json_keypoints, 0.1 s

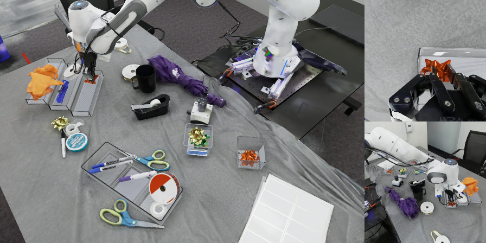R 630 -482 31, 9 -8 -99, 65 76 0, 27. Camera 898 481 852, -40 -48 -78, -77 64 0
{"arm": {"points": [618.7, -471.5, 149.6, 614.5, -499.6, 30.7, 645.0, -463.6, 30.5]}}

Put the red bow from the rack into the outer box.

{"arm": {"points": [619.3, -470.6, 150.0, 623.7, -487.1, 30.8, 636.7, -471.7, 30.9]}}
